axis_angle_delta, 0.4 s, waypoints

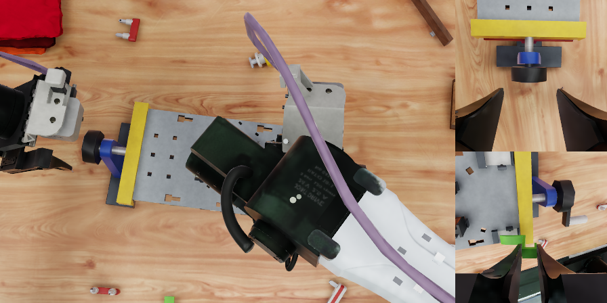R 234 -99 164, 37 -29 -88, -15 -96 25, 17. L 317 208 135, -10 -70 -71, -99 13 1, 64. Camera 148 -1 755, 24 0 -97, 0 -100 0

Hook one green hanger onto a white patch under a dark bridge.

right position: -0.2 0.1 -0.3; rotation: -0.73 0.69 0.00 0.8; gripper: 0.0
left position: 0.0 -1.3 -1.4; rotation: 0.00 -1.00 0.04 1.0; gripper: 6.4
